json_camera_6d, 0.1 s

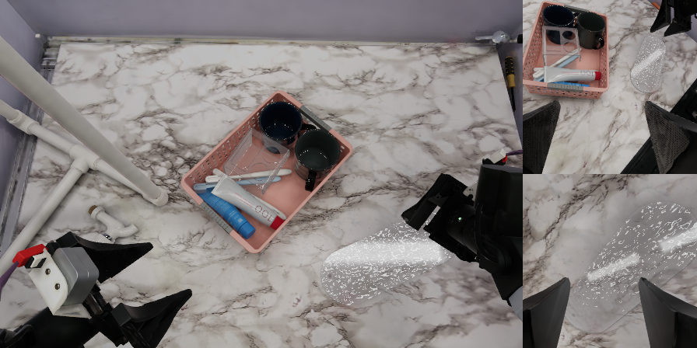R 300 87 662, 3 -18 98, 85 52 7, 70. L -132 125 469, 72 -55 41, 69 54 -48, 86. Camera 756, 0 -34 -94
{"right": {"position": [0.300, 0.087, 0.662], "rotation": [0.527, -0.832, -0.171, 0.849, 0.523, 0.072], "gripper": 0.070}, "left": {"position": [-0.132, 0.125, 0.469], "rotation": [-0.041, -0.632, -0.774, 0.690, 0.542, -0.479], "gripper": 0.086}}

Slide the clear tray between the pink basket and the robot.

{"right": {"position": [0.339, 0.073, 0.678], "rotation": [0.573, -0.799, -0.183, 0.806, 0.589, -0.046], "gripper": 0.070}, "left": {"position": [-0.132, 0.125, 0.469], "rotation": [-0.041, -0.632, -0.774, 0.690, 0.542, -0.479], "gripper": 0.086}}
